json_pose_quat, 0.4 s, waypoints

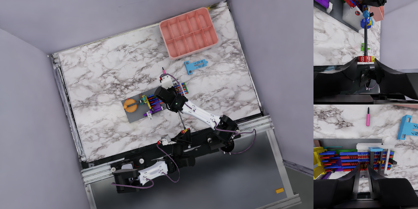R 335 -59 102, 50 -3 -86, 10 -99 9, 21. L 103 -73 130, 86 -38 -33, 8 -55 83, 50. Camera 228 49 1462, 5 -1 -100, -29 -96 0
{"right": {"position": [0.335, -0.059, 0.102], "rotation": [0.032, 0.963, 0.060, 0.260], "gripper": 0.021}, "left": {"position": [0.103, -0.073, 0.130], "rotation": [0.391, 0.772, 0.265, 0.425], "gripper": 0.050}}

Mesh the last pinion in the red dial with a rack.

{"right": {"position": [0.336, -0.058, 0.103], "rotation": [0.033, 0.963, 0.058, 0.260], "gripper": 0.000}, "left": {"position": [0.132, -0.069, 0.094], "rotation": [0.384, 0.766, 0.259, 0.446], "gripper": 0.009}}
